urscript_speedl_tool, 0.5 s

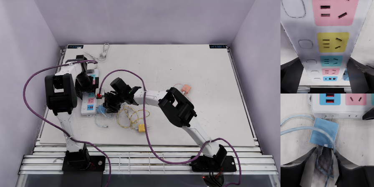R -207 943 471, -81 59 -7, -7 2 100, 29. L -316 938 547, 3 100 1, 100 -3 6, 80. Camera 962, -2 86 52, 100 3 0

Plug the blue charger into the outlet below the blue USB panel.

speedl(in_tool([-0.001, -0.001, 0.000, 0.00, 0.00, 0.00]), a=5) # right
rq_move(189) # right
speedl(in_tool([0.000, 0.000, 0.000, 0.00, 0.00, 0.00]), a=5) # left
rq_move(63) # left
